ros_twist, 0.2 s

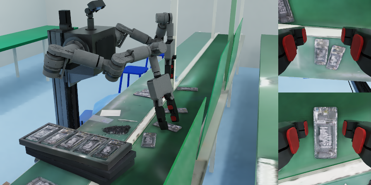R 529 -67 15, 30 -9 -95, -28 -96 0, 106. L 387 442 120, 2 1 -100, 3 -100 -1, 106. Camera 943 -1739 836, -32 88 -34, 94 34 0

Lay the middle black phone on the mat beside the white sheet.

right_twist: {linear: {x: 0.000, y: 0.000, z: 0.000}, angular: {x: 0.01, y: -0.01, z: -0.01}}
right_gripper: {position: 0.106}
left_twist: {linear: {x: 0.000, y: 0.000, z: 0.000}, angular: {x: 0.00, y: 0.00, z: 0.00}}
left_gripper: {position: 0.106}
